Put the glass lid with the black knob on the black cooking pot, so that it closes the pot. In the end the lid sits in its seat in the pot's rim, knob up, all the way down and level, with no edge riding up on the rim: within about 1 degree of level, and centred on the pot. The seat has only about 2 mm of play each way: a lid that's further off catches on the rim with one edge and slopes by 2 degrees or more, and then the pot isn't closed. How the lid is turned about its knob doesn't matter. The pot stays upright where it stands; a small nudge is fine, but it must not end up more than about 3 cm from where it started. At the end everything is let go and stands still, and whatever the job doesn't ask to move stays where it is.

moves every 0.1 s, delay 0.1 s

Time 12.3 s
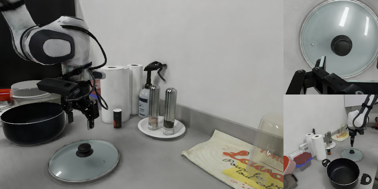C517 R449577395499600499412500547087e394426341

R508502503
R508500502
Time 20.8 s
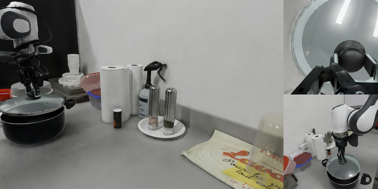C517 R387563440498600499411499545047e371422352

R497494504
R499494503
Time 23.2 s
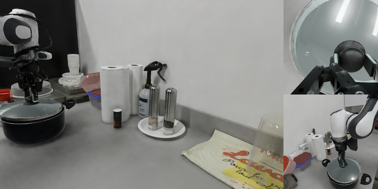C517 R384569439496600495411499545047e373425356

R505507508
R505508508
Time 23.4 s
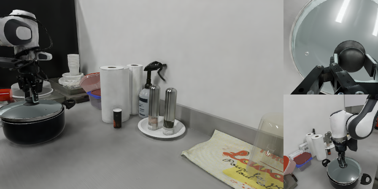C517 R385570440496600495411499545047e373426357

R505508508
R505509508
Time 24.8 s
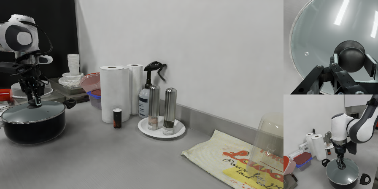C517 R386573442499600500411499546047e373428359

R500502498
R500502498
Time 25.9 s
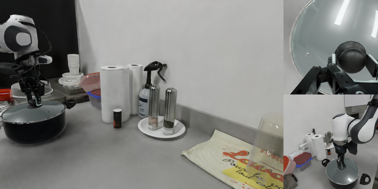C517 R386574441499600500411499546058e373427359

R499498503
R498497504
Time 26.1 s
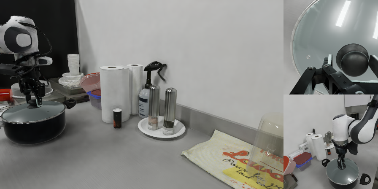C517 R386575441499600500411500546066e373428359

R498497504
R498497504
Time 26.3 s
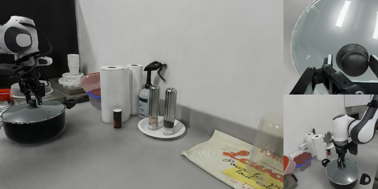C517 R386575441499600500411499546066e373428359

R499497503
R500498502
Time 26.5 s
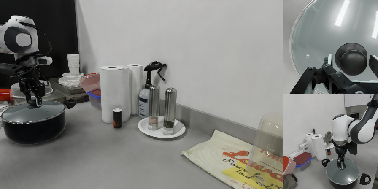C517 R386574441499600500411499546066e373428359

hold
hold
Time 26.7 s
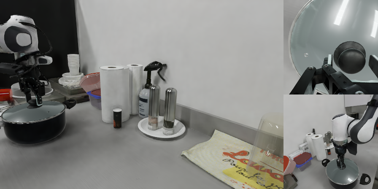C517 R386574442499600500411499546066e373428359

R500491498499499500521
R500482499500499500521
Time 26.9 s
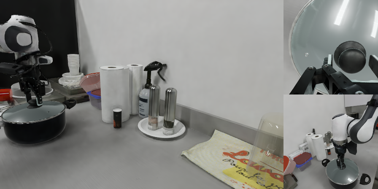C517 R386574442499600500411499546067e373428359

R500461499500499500518
R500441498500500500508
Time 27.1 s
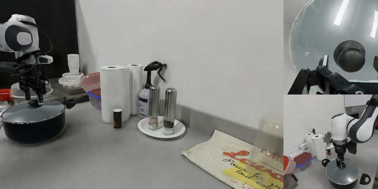C517 R386572442498600500411499546083e373427358

R500426497
R500418495
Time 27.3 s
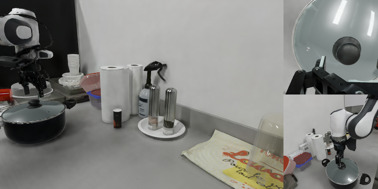C517 R386565443497600500411498546087e372424355

R500439493
R500464492
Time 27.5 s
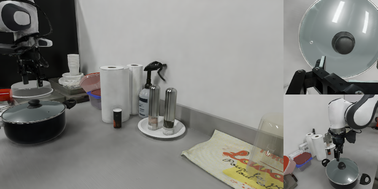C517 R386554444497600500411498546087e369420350

R500486491
R500500491
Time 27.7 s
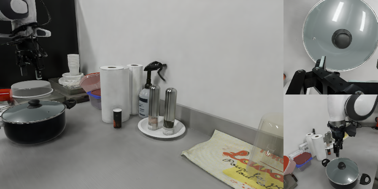C517 R386547444498600500411498546087e367417346

R500504492
R500503493
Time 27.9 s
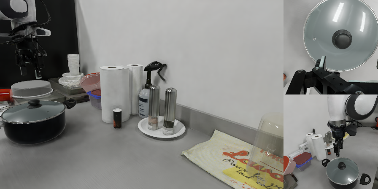C517 R386547443498600500411498546087e367417346

R500501496
R500499498
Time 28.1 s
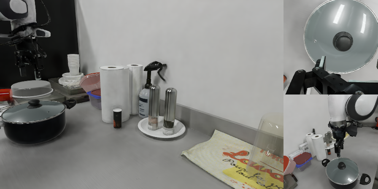C517 R386548442498600499411499546087e367417346

R500498500
R501497501
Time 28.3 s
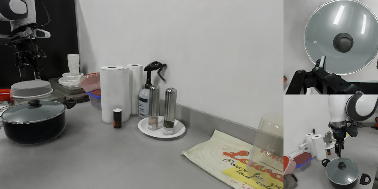C517 R386548442498600499411499546087e367417346

R501498501
hold
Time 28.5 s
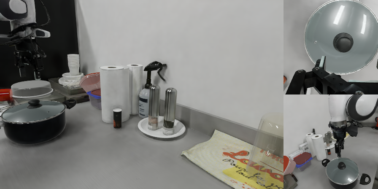C517 R386548442498600499411499546087e367417345

hold
hold
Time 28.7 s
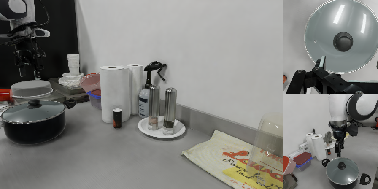C517 R386547442498600500411499546087e367416345

hold
hold
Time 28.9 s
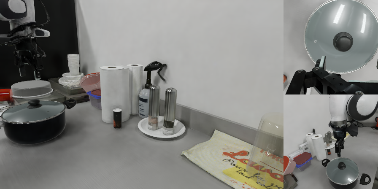C517 R386547442498600500411499546087e367416345

hold
hold
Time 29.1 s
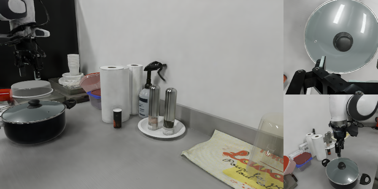C517 R386548442498600500411499546087e367416345

hold
hold
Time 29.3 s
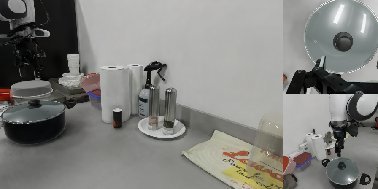C517 R386548442498600500411499546087e367416345

hold
hold
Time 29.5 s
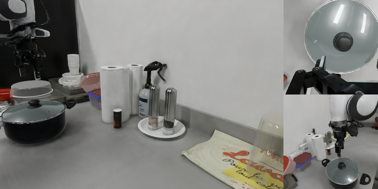C517 R386548442498600500411499546087e367416345

hold
hold
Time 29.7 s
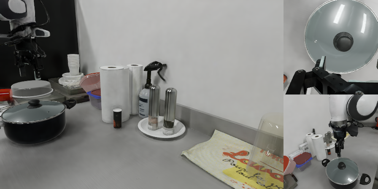C517 R386548442498600500411499546087e367416345

hold
hold
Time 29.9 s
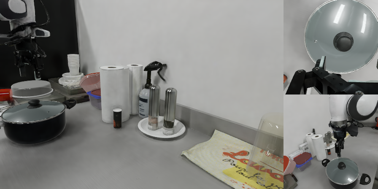C517 R386548442498600500411499546087e367416345

hold
hold
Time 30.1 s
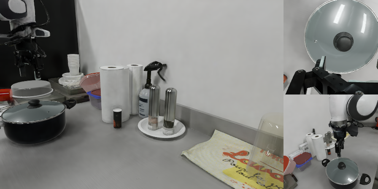C517 R386548442498600500411499546087e367416345

done
